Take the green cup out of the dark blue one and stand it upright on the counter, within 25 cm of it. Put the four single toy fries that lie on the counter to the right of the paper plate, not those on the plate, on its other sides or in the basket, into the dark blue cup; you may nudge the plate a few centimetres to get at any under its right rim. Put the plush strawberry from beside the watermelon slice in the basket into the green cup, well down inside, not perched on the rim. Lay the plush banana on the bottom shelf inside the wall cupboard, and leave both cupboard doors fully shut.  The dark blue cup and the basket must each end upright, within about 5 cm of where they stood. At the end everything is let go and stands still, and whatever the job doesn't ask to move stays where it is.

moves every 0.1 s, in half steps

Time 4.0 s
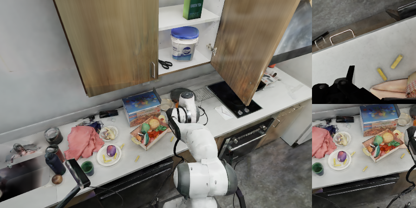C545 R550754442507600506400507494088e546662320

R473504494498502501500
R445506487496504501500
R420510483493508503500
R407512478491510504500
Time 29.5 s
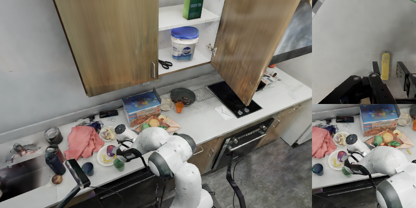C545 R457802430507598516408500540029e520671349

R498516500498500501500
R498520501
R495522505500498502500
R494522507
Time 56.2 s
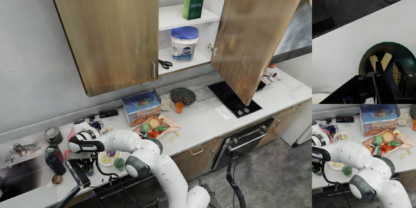C545 R388795394500593463400499499020e489700363

hold
hold
R517462508500498500500
R533420518502496500500
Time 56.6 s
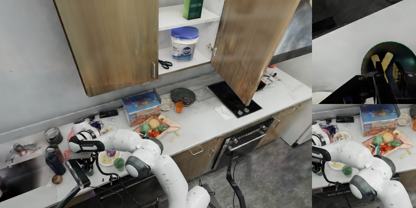C545 R389793395500593463400499499020e490698362

R557414528504492501500
R581424531506490499500
R594444530507490497500
R602468530505490497500
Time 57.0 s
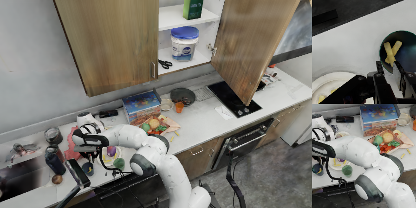C545 R398782401499594467400497495020e497690361

R602482530505488497500
R597488531506488499500
R593490534508490500500
R590488536510490502500
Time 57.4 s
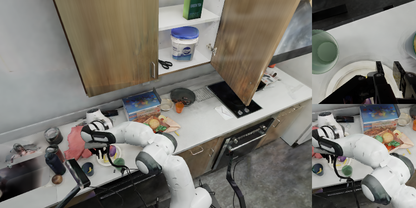C545 R412780407500595469401497490020e505683359

R590488536512490503500
R590486536512488501500
R590486536512488501500
R588486537512488501500
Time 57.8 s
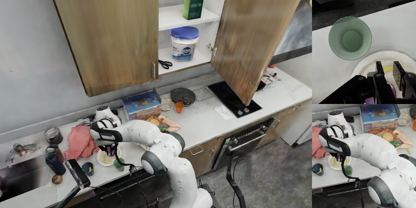C545 R426778413500596473401496485020e512677355

R587486539512488501500
R587486541512488501500
R585488541512488503500
R585488542512488503500
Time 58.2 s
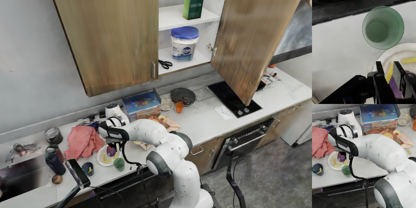C545 R440777419500597477402495480020e518673351

R585490542512488501500
R585490542512488501500
R583490542512486501500
R582490544512486501500
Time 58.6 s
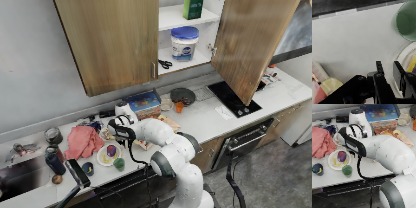C545 R452776425499598481403495476020e523670348

R582490546512486501500
R582492546512488501509
R582492546512488501509
R580492545512488501507
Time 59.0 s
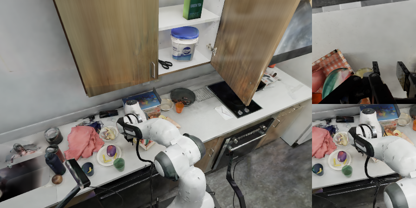C545 R465775431498599485404494471030e527668346

R579494547512486501500
R579494547512486501500
R579496547512486501500
R579496549512488501500
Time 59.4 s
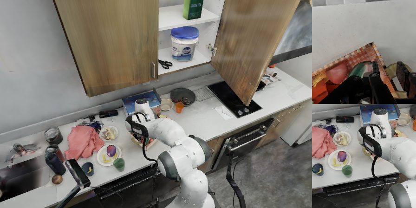C545 R478776437497599490406494466029e531666343

R581496550512488501500
R579496549512486501500
R578498551512486501500
R578500551512486501500
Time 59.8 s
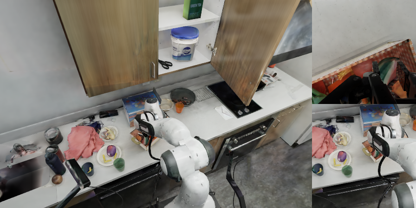C545 R494776444495600495408494461029e534666342

R578500551510486500500
R578502553510488500500
R578502553510488500500
R575502555510488500500
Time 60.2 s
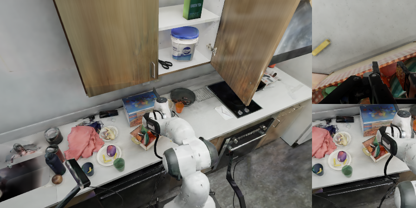C545 R508777450495600500410495456029e536666343

R574504554510486500500
R573506556510486502500
R571508558510488502500
R570510562509488504500
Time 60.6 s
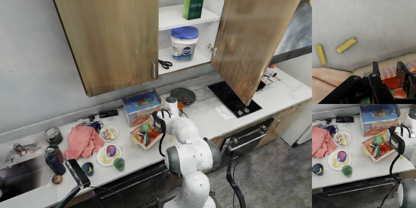C545 R521778456494600504413497451029e539666343

R569512564509488504500
R569514566509488504500
R568518567509488504500
R567522571509488504500
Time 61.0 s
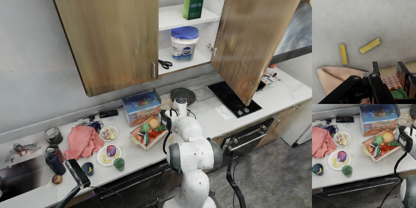C545 R534780461492599509416498446029e541667346

R567524575509486504500
R556542575508488502500
R549558573508490502500
R537568568506490501500
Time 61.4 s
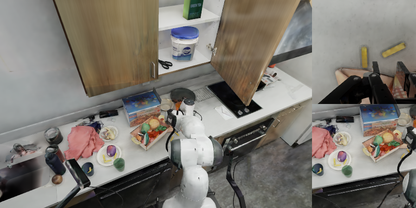C545 R545785466491599513418499443029e543669351

R521556560503492503500
R508552553501494502500
R497546549
R491542545
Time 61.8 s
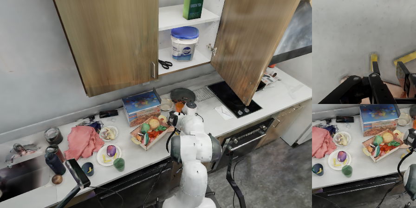C545 R549793468490599513419499441029e543671356

R488540542
R488534542
R488530540
R486526540
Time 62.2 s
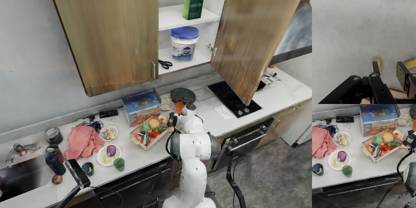C545 R549798469490599512419499441029e543673360

R486524540
R486524540
R486524540
R487518538
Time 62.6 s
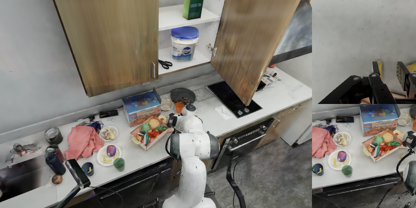C545 R549800470490599512419500441029e543674361

R487512538
R485508536
R485506536
R485506536
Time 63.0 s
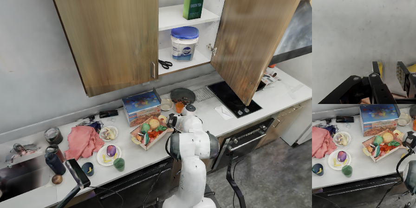C545 R549801470490599512419500441029e543675362

R485506536
R488506532
R494504525
R496502516
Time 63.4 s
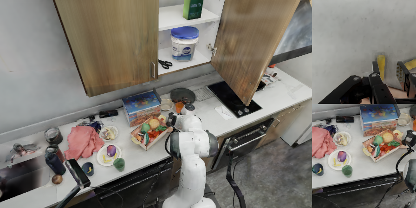C545 R547802474489599513420499440029e543676365

R501498506
R500496498
R499494494
R497496493
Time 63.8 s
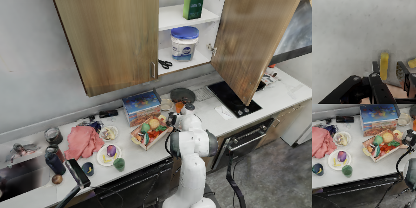C545 R548803475489598514420499440029e543677366

R498496491
R498496491
R498496491
R498496491
R498496491
R498496491
R499496494
R499496494
R499498494
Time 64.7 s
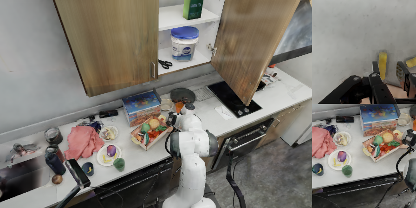C545 R547802475489599513420499440029e543677365

R501500496
hold
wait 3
R498514508
R497526512
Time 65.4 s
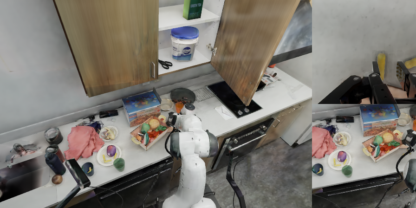C545 R547802474489599513420499440029e543676365

R496534516502502499500
R495540519
R495540523
R496538526
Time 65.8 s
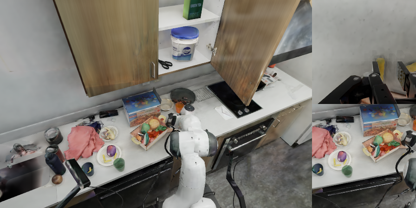C545 R547806473489599512420498440029e543677367

R496534526
R497532528
R497528528
R499526529
